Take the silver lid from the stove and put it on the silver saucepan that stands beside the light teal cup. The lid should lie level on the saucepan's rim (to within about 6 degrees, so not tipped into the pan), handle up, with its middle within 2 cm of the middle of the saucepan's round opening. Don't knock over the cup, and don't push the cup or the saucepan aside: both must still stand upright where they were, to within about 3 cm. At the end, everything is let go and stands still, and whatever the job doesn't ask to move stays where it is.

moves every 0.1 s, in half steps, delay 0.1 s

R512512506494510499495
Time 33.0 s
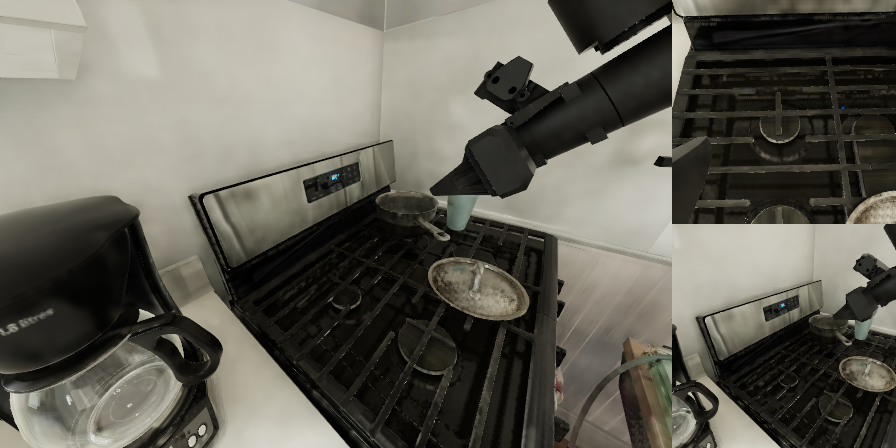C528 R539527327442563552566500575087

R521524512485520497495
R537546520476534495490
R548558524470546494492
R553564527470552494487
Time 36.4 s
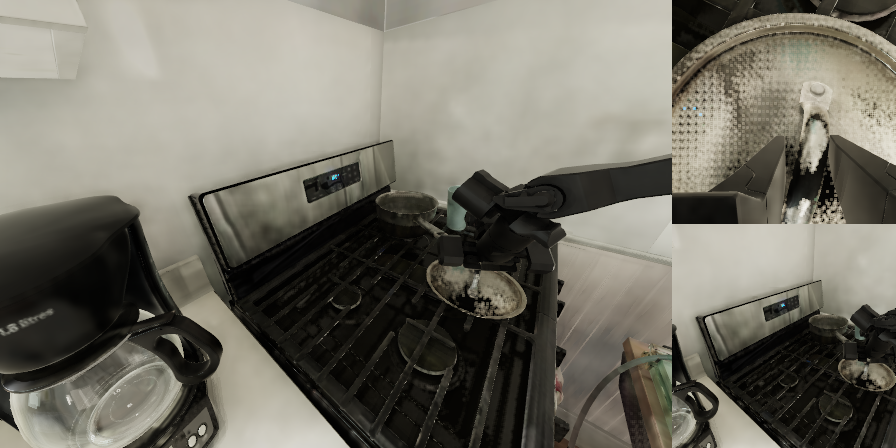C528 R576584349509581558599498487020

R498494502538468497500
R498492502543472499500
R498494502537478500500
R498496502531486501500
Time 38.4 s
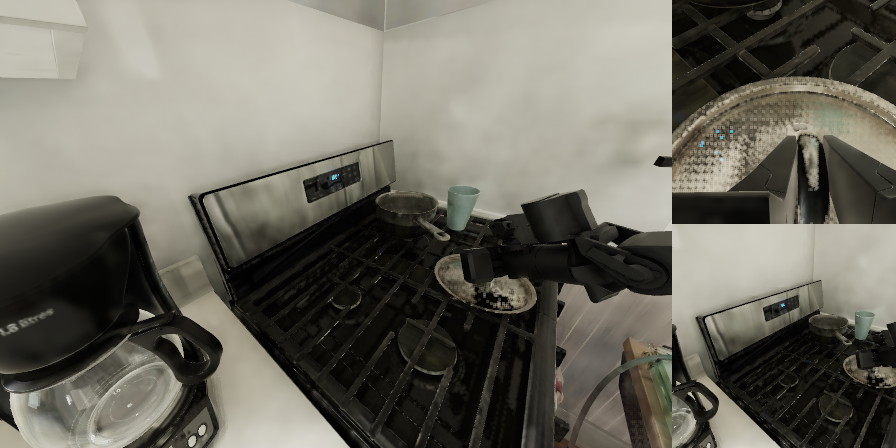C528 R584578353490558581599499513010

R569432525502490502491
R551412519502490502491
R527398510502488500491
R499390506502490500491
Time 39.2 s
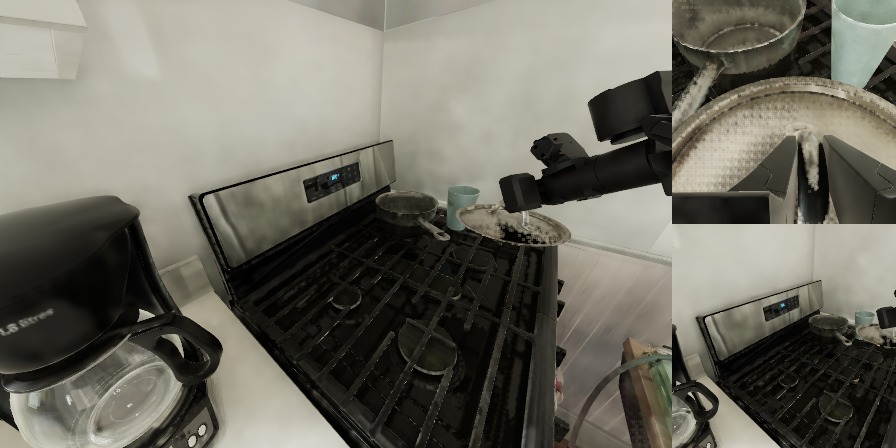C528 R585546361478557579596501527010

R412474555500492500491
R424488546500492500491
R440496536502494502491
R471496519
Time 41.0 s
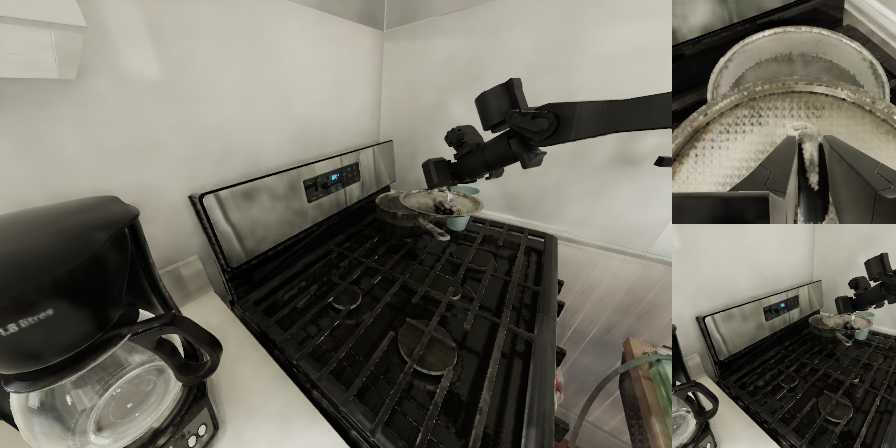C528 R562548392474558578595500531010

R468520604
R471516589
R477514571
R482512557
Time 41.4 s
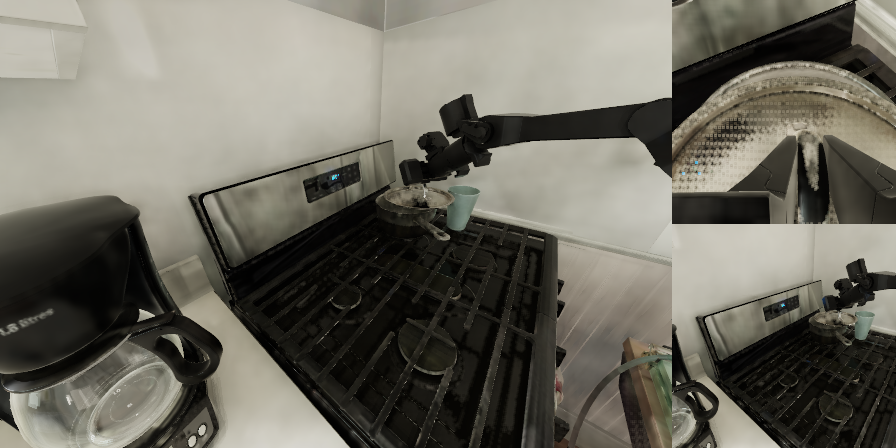C528 R556552411474558577595500532010

R485510544
R488510538
R492508528
R495504522
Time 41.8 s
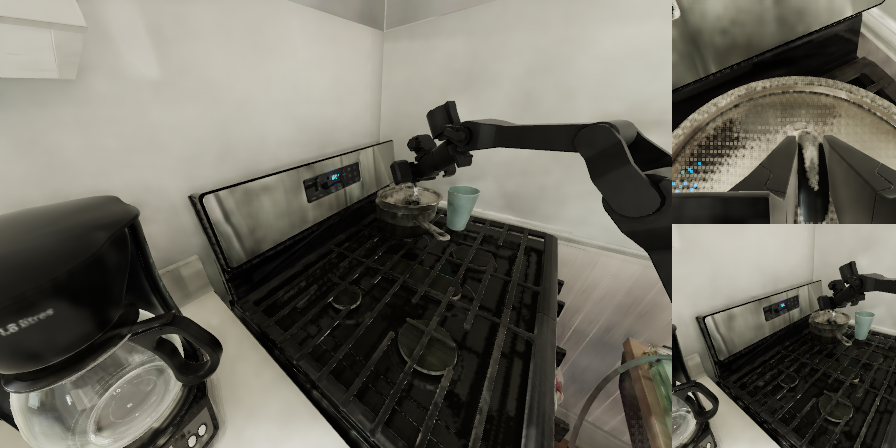C528 R554554419474559577595500532010

R496502511
R499502504
hold
hold
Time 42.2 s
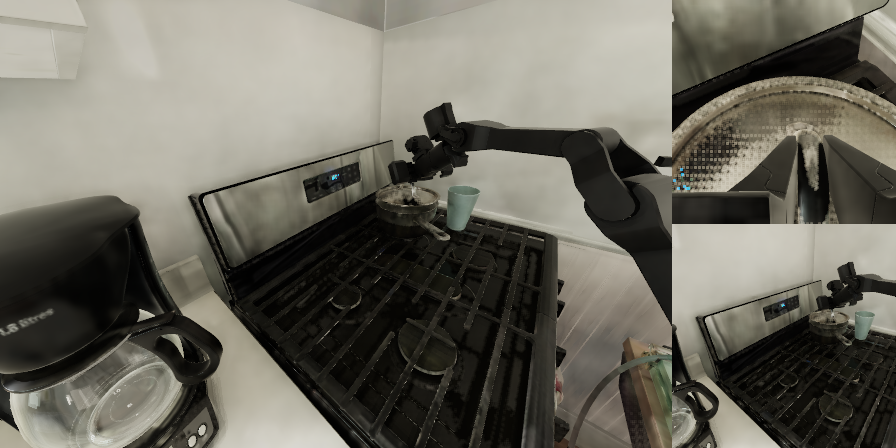C528 R554555420474559577595500532010

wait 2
R500506500
R498506498
R500510500
R500506500
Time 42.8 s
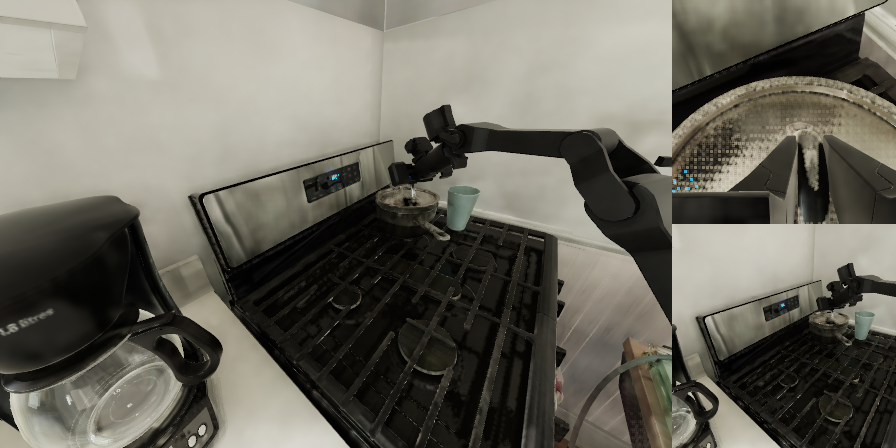C528 R554556420474559577595500532010

R500506500
R500508500
R500508500
R500506500
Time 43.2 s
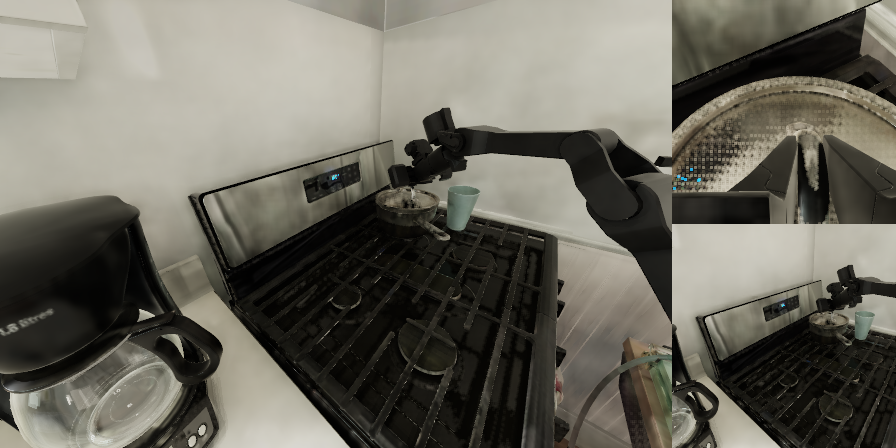C528 R554558420474559577595500532010

R500506500
R500508500
R500510500
R500508498
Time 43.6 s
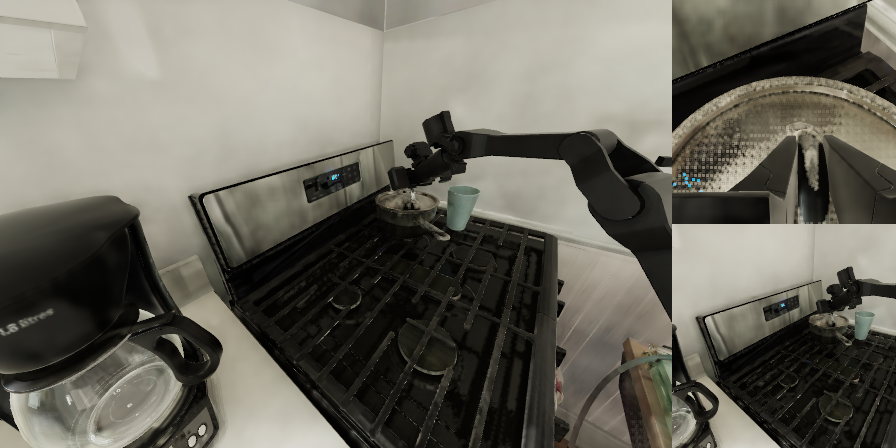C528 R554559420474559577595500532010

R500506500
R500510500
R500510500
R500510500
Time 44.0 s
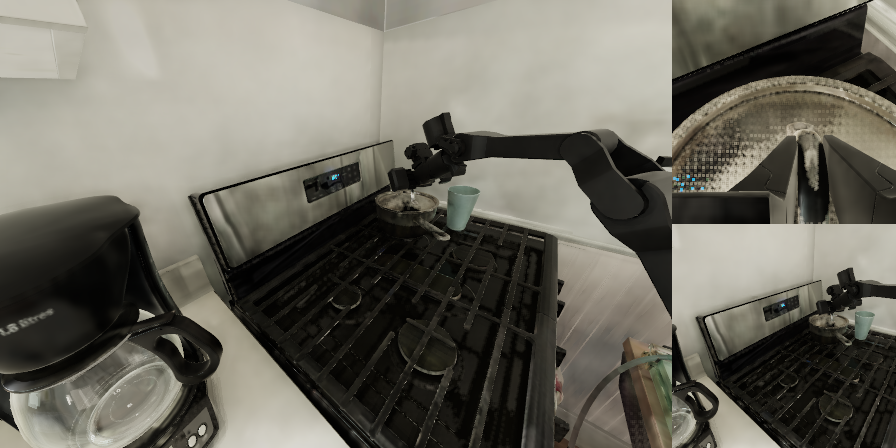C528 R554560420474558577595500532010

R502514500
R500514498
R500516498
R500514498
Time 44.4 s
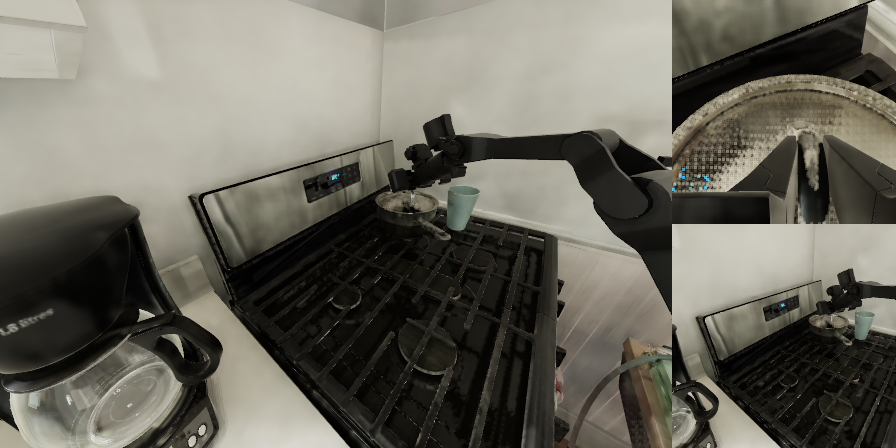C528 R554560420474557578595500532010

R500500500500500500491
R500500500
R500506500
R500506498
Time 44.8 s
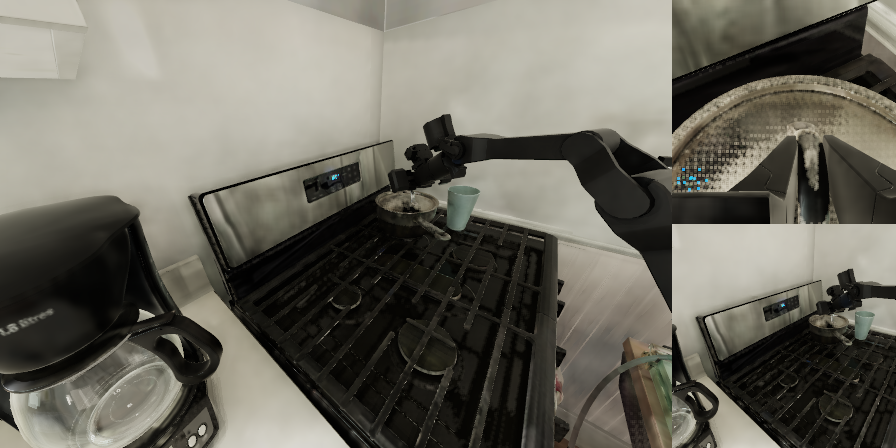C528 R554560420474557578595500532010

R500506500498500500525
R500508500498500498525
R502506500500500498521
R500504500
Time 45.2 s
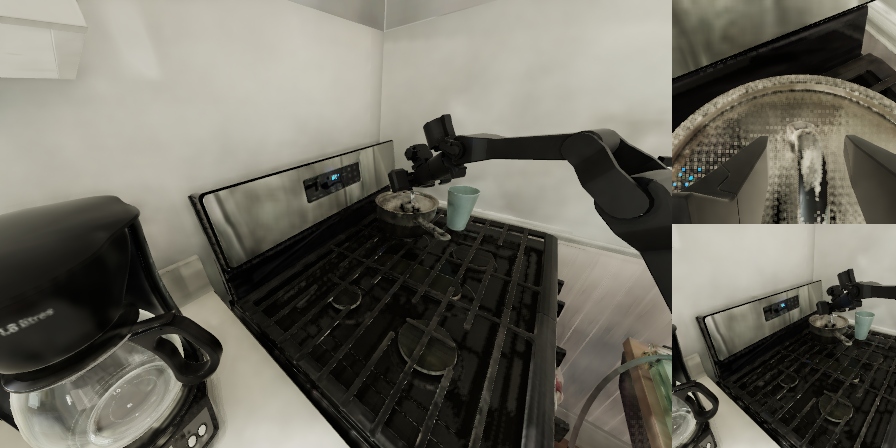C528 R554560420474557577595500532035

hold
hold
hold
hold
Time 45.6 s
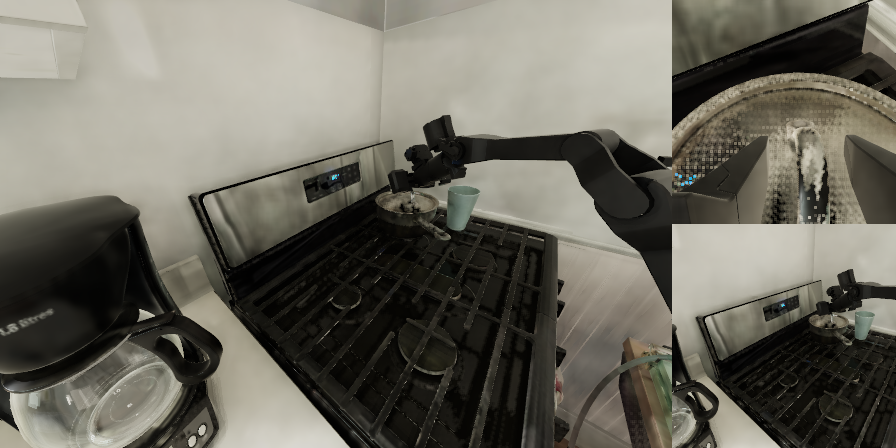C528 R554560420474557578595500532034

R504488489500500500516
R508474480500500500516
R515456458500500500507
R521444440
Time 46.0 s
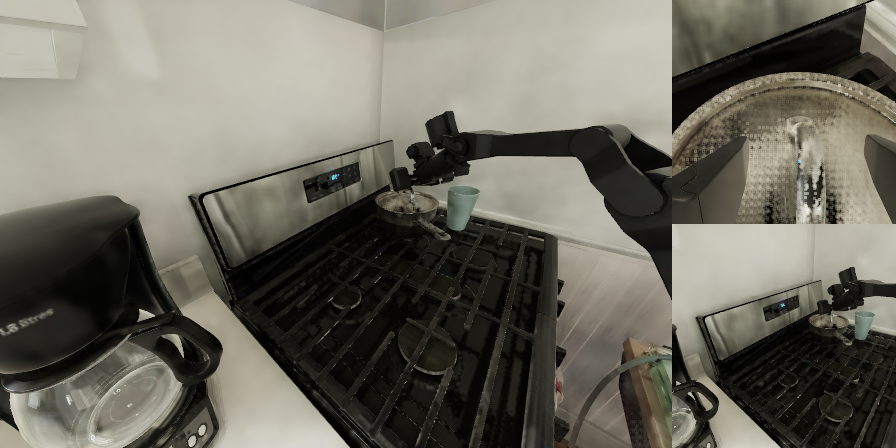C528 R556554414474557578595500532050

R529440420
R533436409
R535440400
R535442400
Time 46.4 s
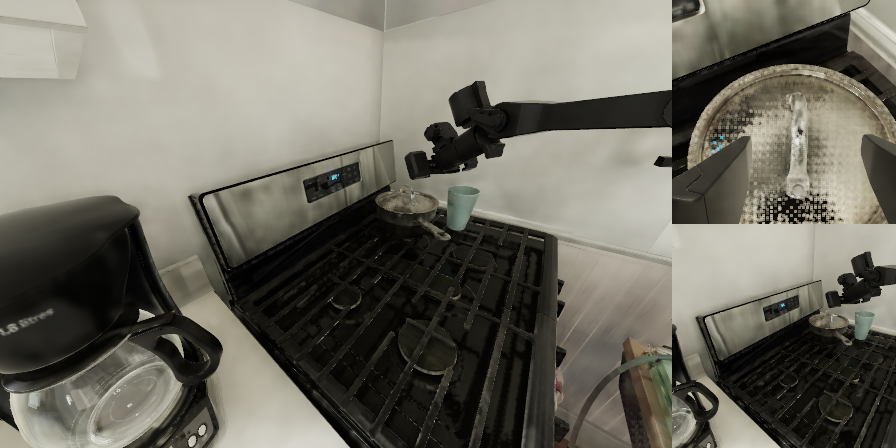C528 R562541396473557578595500532050

R530454415
R524466435
R513486466
R506496490
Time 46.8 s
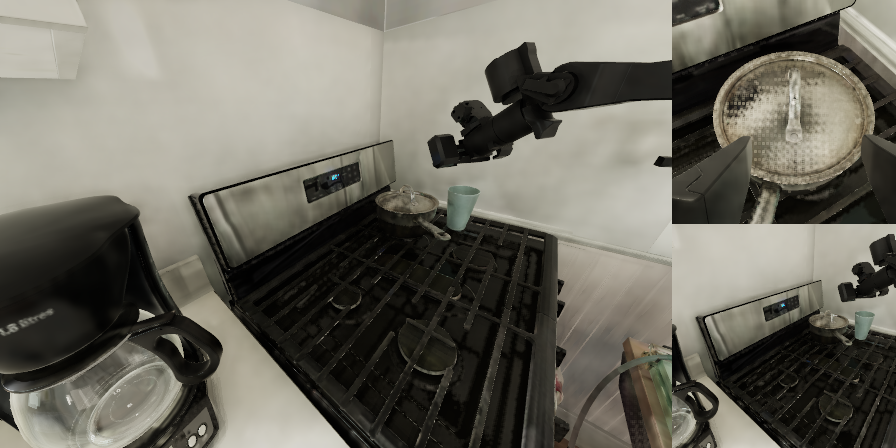C528 R566534385473557578595500532050

hold
hold
hold
hold
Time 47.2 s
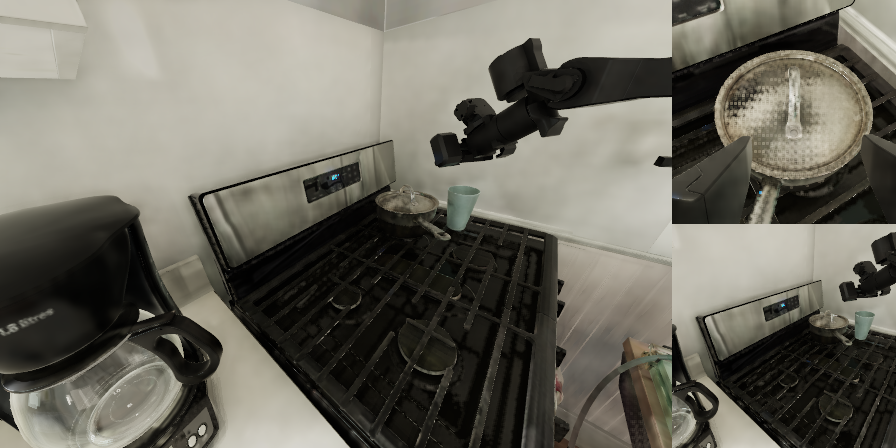C528 R566534385473557578595500532050

hold
hold
hold
hold
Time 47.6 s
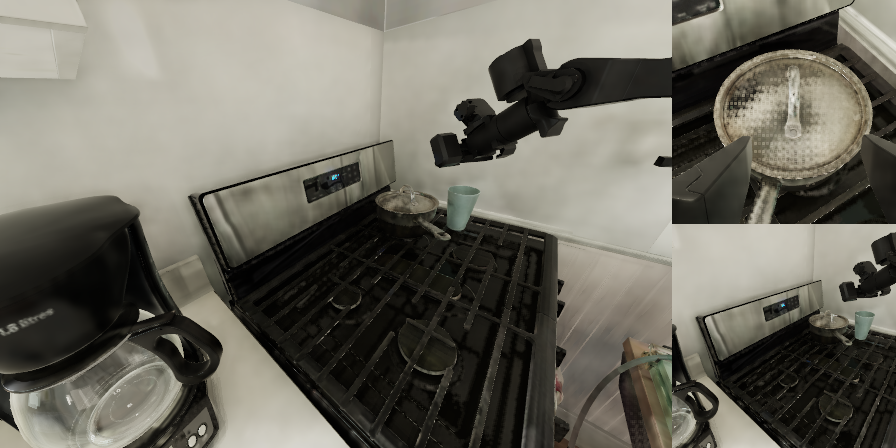C528 R566534385473557578595500532050

hold
hold
hold
hold
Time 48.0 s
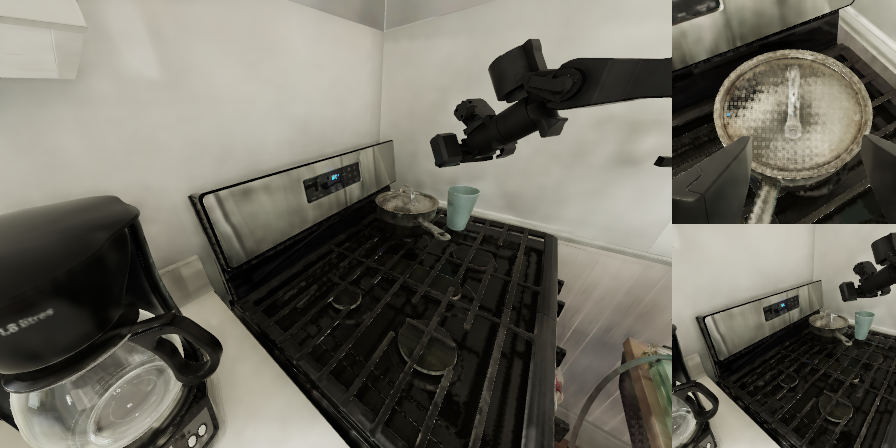C528 R566534385473557578595500532050

done
